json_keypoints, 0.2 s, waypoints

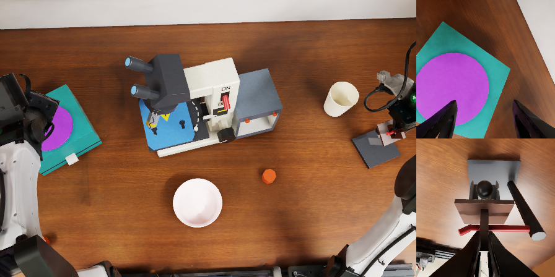R 324 -420 158, -17 -7 -98, 34 -94 0, 8. L 381 401 185, 60 25 -76, 76 -47 44, 58. Camera 24 44 888, 37 -3 -93, -4 -100 1
{"right": {"points": [344.5, -411.8, 275.8, 319.1, -406.6, 157.8, 328.7, -433.0, 157.9]}, "left": {"points": [309.1, 370.9, 276.7, 410.4, 382.3, 202.4, 351.1, 418.9, 167.9]}}

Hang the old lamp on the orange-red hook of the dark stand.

{"right": {"points": [344.0, -413.1, 275.0, 320.3, -411.9, 157.0, 327.0, -430.7, 157.1]}, "left": {"points": [340.1, 399.6, 292.2, 431.3, 398.6, 205.1, 375.9, 447.8, 181.2]}}
